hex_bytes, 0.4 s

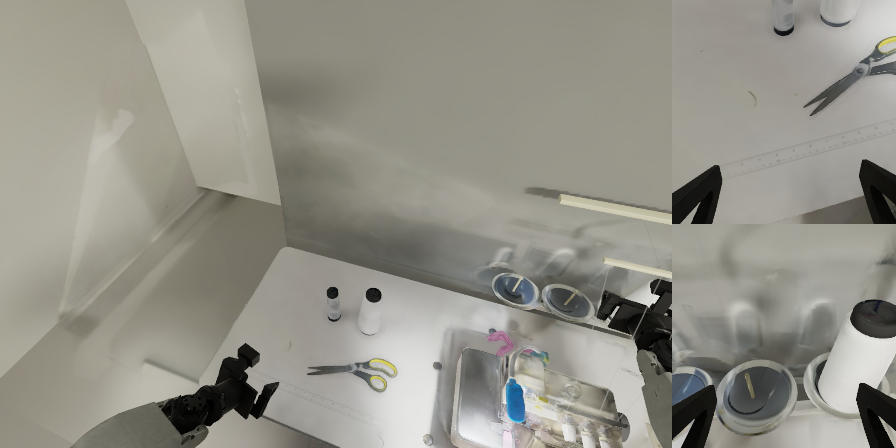R 663 686 417, 39 37 84, 91 0 -42, 89. L -197 803 301, 42 67 61, 82 1 -57, 88. Base. Camera 975, -2 71 71, 100 2 0

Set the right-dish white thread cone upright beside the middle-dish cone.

62FC2B9637EC7A97DC00080080080080080080001A800800800
